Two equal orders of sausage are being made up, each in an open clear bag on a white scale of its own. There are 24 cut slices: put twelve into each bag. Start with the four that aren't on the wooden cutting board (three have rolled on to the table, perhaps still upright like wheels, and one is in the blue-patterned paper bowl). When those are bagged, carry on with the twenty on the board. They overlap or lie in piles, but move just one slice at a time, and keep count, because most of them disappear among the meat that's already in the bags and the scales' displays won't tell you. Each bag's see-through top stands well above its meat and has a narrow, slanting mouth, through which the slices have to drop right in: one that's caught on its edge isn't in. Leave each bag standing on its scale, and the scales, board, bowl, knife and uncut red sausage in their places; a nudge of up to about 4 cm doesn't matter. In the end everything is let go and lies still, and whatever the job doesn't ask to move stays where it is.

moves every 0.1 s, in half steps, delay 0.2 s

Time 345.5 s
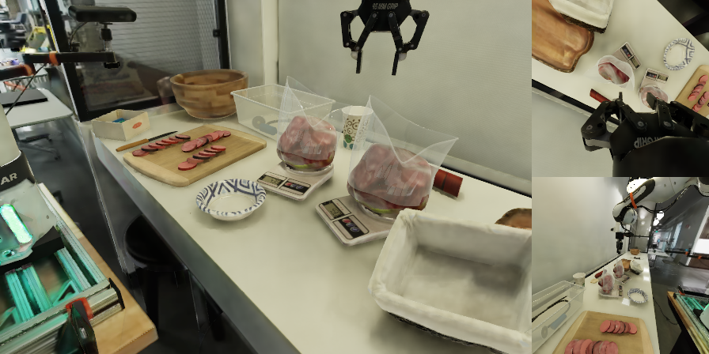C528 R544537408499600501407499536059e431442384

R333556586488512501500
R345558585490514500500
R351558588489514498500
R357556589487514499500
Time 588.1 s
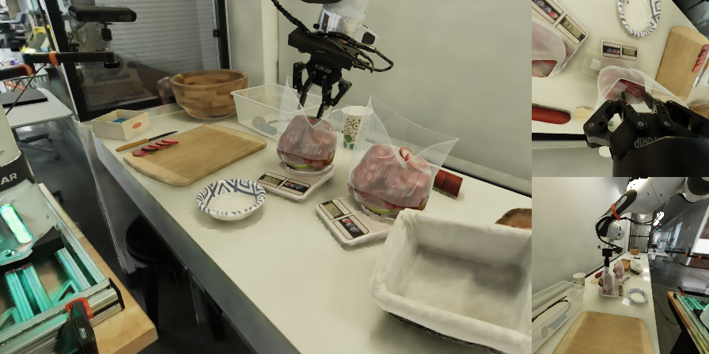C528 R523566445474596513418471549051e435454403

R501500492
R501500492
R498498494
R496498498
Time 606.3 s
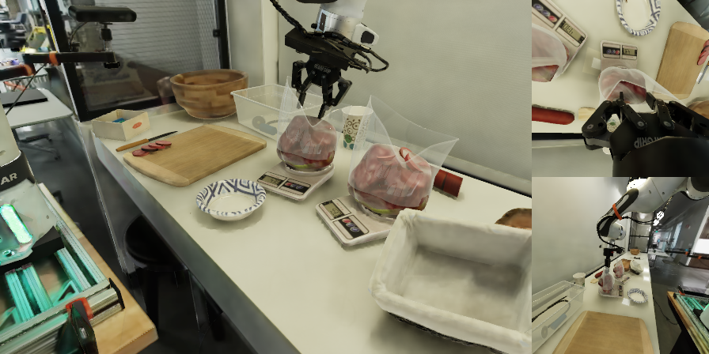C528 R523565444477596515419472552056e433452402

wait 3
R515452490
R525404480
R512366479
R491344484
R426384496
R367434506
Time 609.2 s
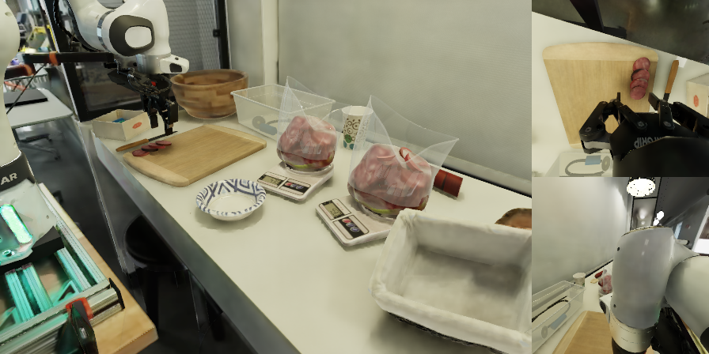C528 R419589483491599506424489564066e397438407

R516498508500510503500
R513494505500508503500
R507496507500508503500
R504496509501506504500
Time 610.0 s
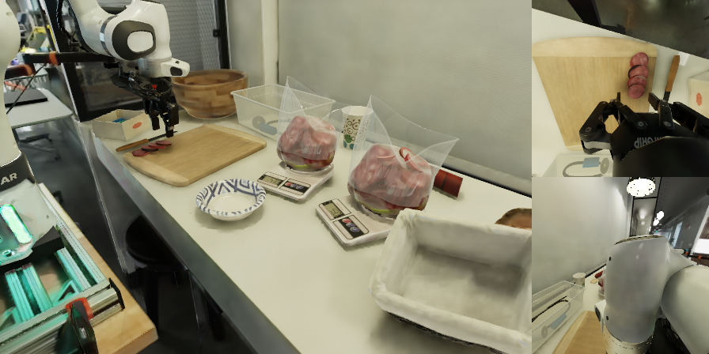C528 R420591485491599507425489566066e397440410

R495498503
R493500500
R494502499
hold
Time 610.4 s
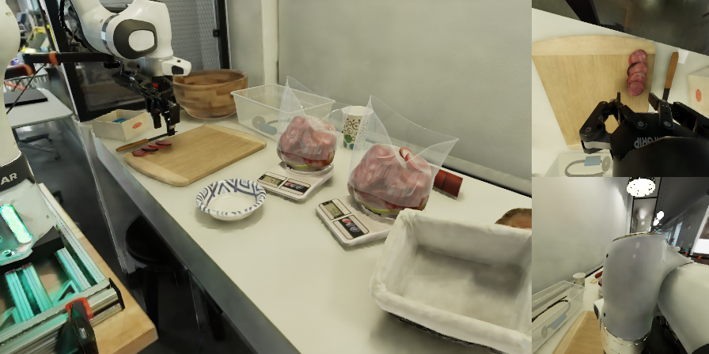C528 R420590486491599507427489567066e397440410

hold
hold
hold
hold
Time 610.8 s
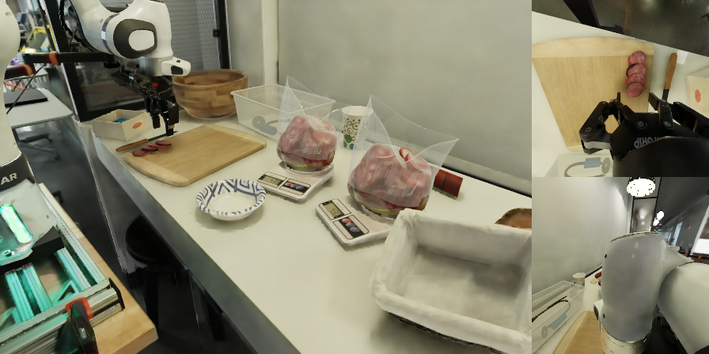C528 R420591486490599507427488567066e397440410

R496516505496500501500
R493532510493498500500
R490544514487498499500
R490552517484498499500
R494550516483498497500
R499544513484496494500
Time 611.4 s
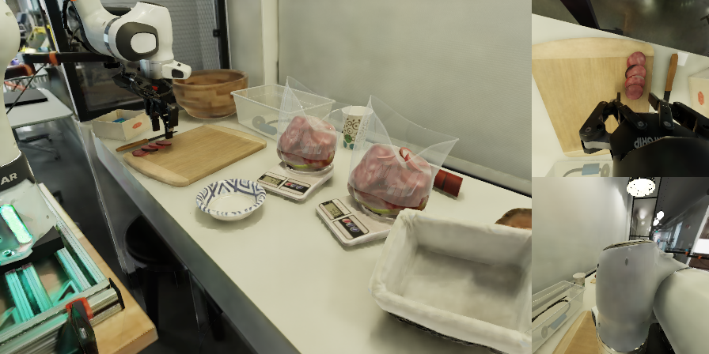C528 R418594487489599503427490568066e398442413

R506532508487496495500
R511522505491496494500
R511510502494496495500
R512504499497498495500
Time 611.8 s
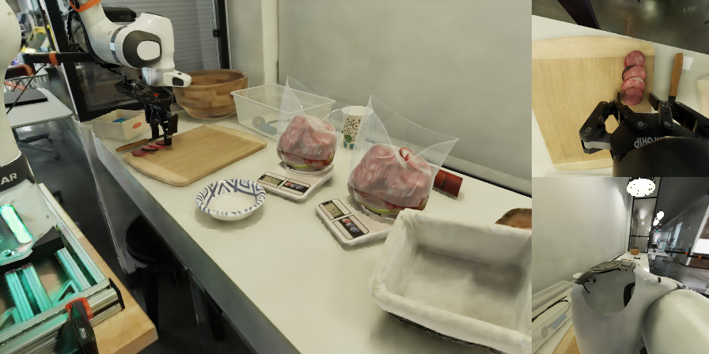C528 R416600488488599496427494568066e398446419

R510500498497498495500
R509498499498498494500
R508498497498496494500
R506500498
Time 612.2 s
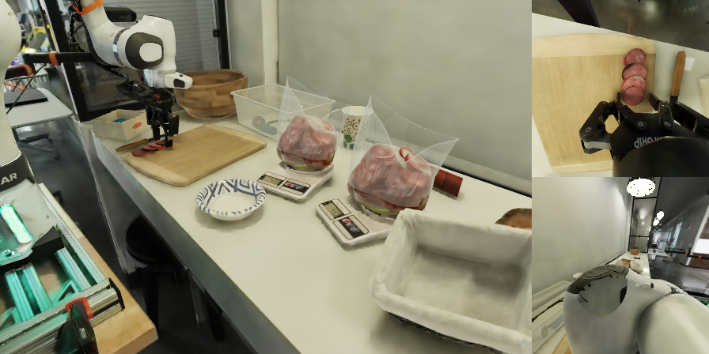C528 R417601489488599495427495569066e398448421

hold
hold
hold
hold
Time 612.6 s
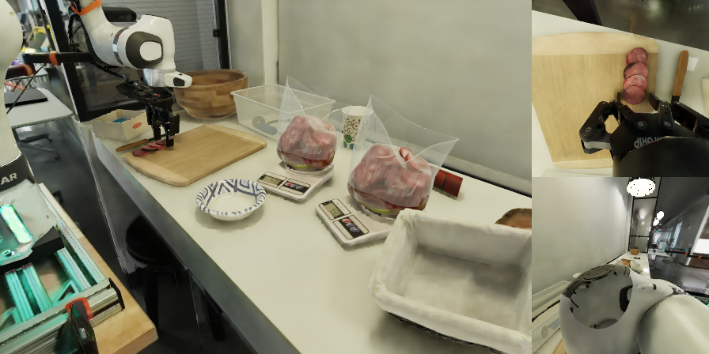C528 R417601489490599494426497567066e397448421

hold
R499500498500500500460
R499500498500500500460
R502482496503500500460
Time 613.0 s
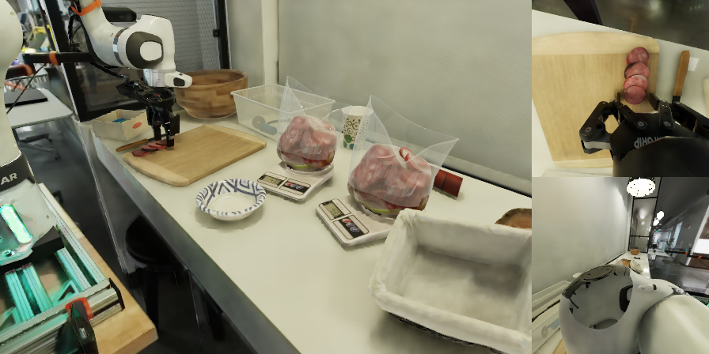C528 R418601489491599494426497567064e397448421

R505466494508500501460
R530440476517500503460
R552414456524500503460
R570402436524500503460
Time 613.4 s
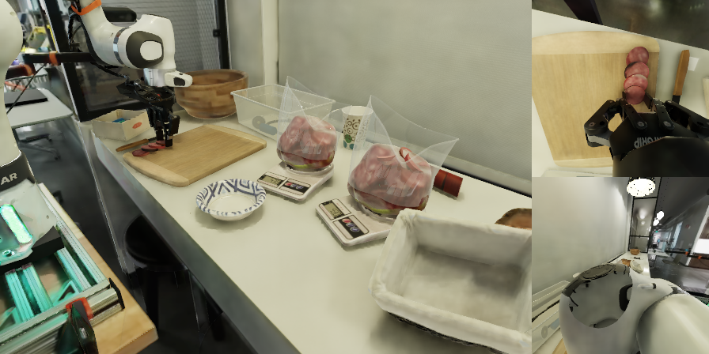C528 R418601489491599494426497567046e397448421

R573398424520500503490
R555414432514498502490
R532434445510498503490
R507458461505496504490
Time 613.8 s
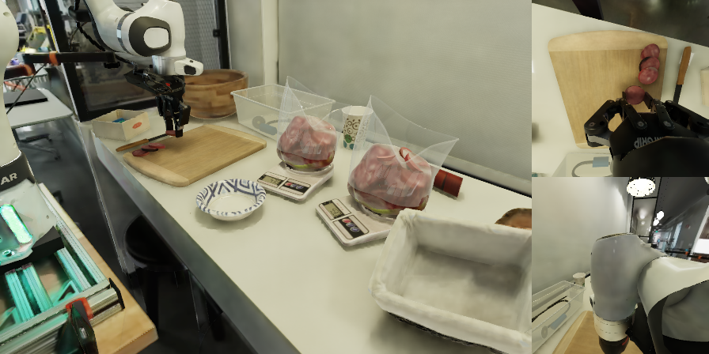C528 R430590483491600502427492568046e400440410

R493476476504494502490
R490486483502494503490
R491490484502494503490
R491490487504494502490
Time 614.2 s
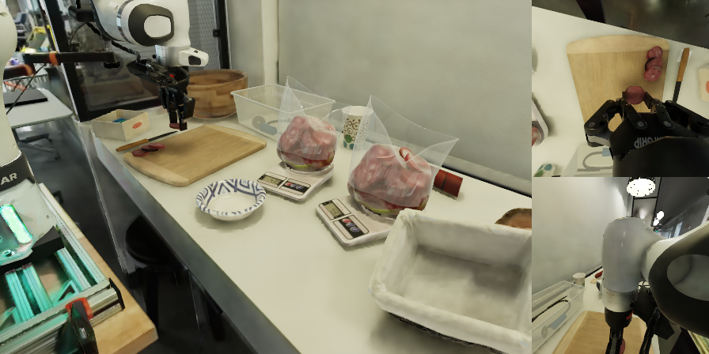C528 R434584479491599504428490569046e400436404

R492490489504494502490
R493490490
R495490493
R496492498
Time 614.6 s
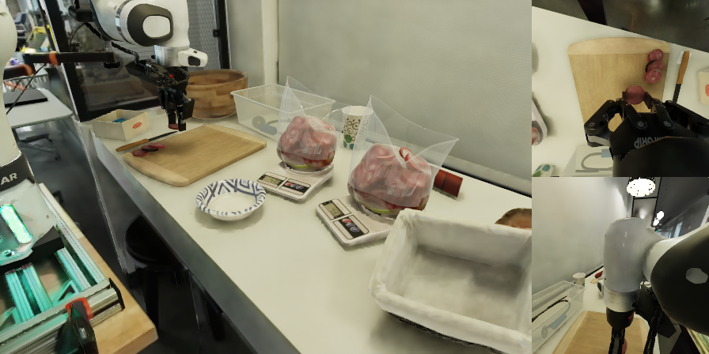C528 R433584477490599504427490567046e400436403

R498496501
hold
R501502504
R502504503
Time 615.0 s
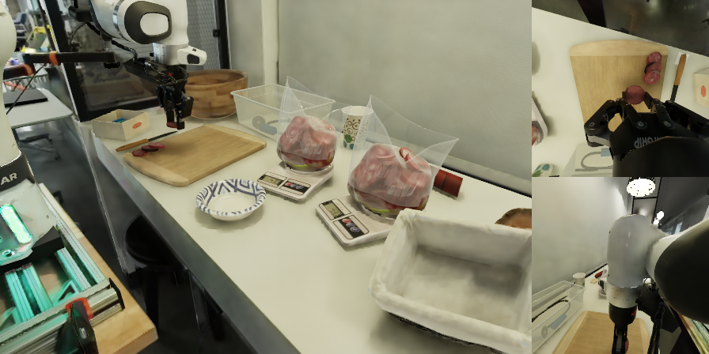C528 R432582477489599505426488566046e400435401

R502504503
R502504503
R502504503
R502504503
R502504503
R502504503
R502504503
R502504503
R501504502
R501504502
hold
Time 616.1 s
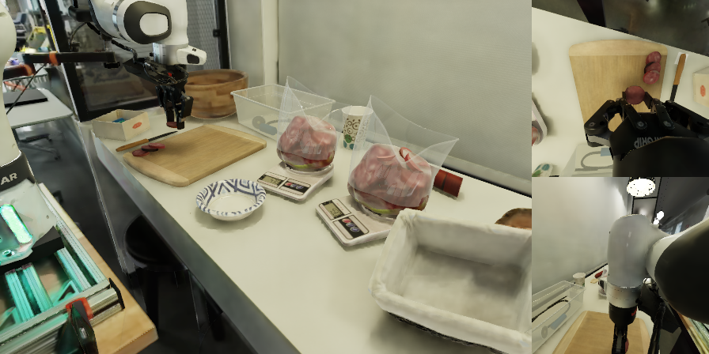C528 R432582477489599506426488566046e400435401

hold
hold
hold
hold
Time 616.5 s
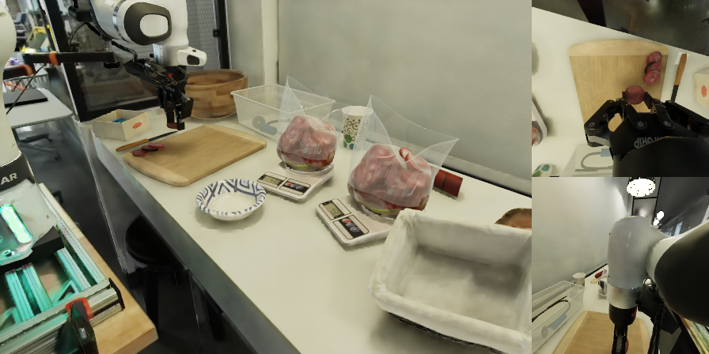C528 R432583477489599505426488567046e400435401

R523482457
R547466411
R575446357501498502490
R591426316503494505490
R593414309505490507490
R587408321507488510490
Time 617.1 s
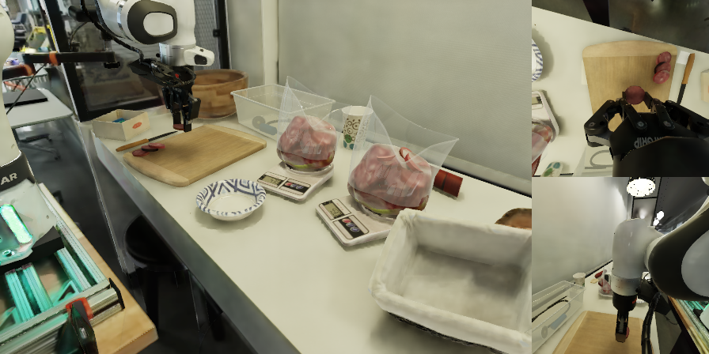C528 R441581468490599506427488567046e401433396

R589408349509486509490
R593412371510484510490
R605416396510482510490
R620418413507482510490
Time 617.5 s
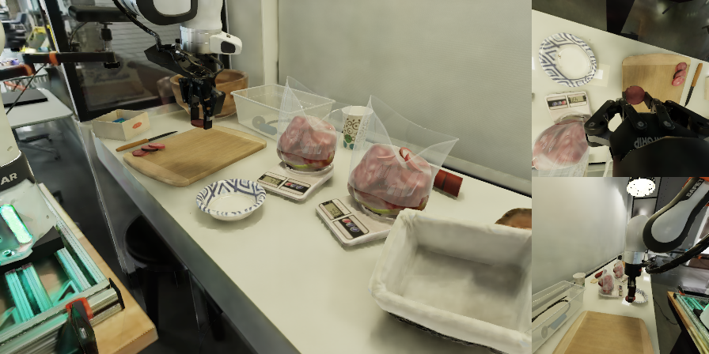C528 R457572446487599509426485565046e401429380

R639420441505484511490
R649424461504484509490
R660432490502486510490
R666442510501486512490
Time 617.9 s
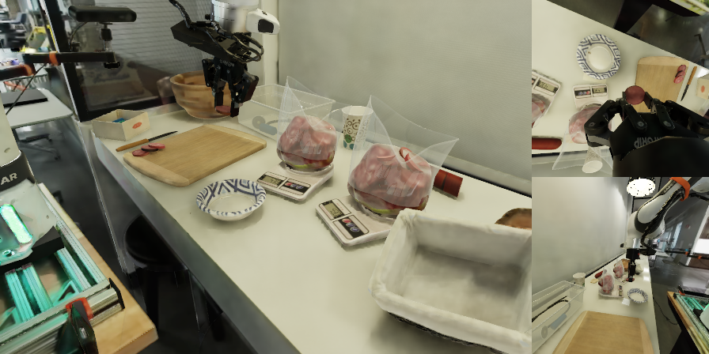C528 R478558431483597515422477559046e402428373

R667454529497490510490
R671460541496492508490
R661478548495494506490
R653492551495494506490
